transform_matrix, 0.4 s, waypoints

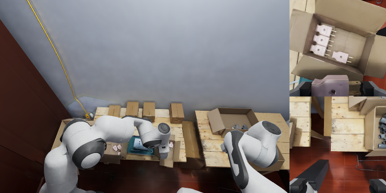R 259 -535 331, 0 2 -100, 2 -100 -2, 78. L 346 -140 125, 2 -1 -100, -99 -16 -2, 58. Camera -41 -50 1140, 63 3 -77, 5 -100 0
right matrix: 1.000 0.025 -0.003 0.259 0.025 -0.999 0.020 -0.535 -0.003 -0.020 -1.000 0.331; gripper: 0.078
left matrix: 0.164 -0.986 0.019 0.346 -0.986 -0.164 -0.014 -0.140 0.017 -0.016 -1.000 0.125; gripper: 0.058

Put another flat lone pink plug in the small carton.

right matrix: 1.000 0.027 -0.004 0.259 0.027 -0.999 0.020 -0.535 -0.003 -0.020 -1.000 0.331
left matrix: -0.177 -0.984 0.003 0.341 -0.984 0.177 0.002 -0.195 -0.003 -0.002 -1.000 0.119; gripper: 0.053
